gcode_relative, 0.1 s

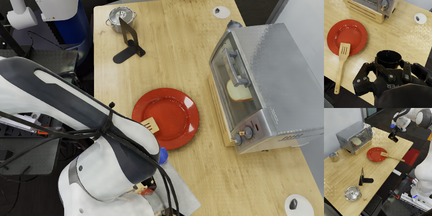R 615 -375 133, 39 27 -88, 57 -82 1, 75. Camera 580 -418 747, 1 44 -90, 100 -2 0

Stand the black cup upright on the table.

G91 G1 X11.5 Y-0.7 Z3.3 A3.8 B-5.2 C-0.3 S35.1
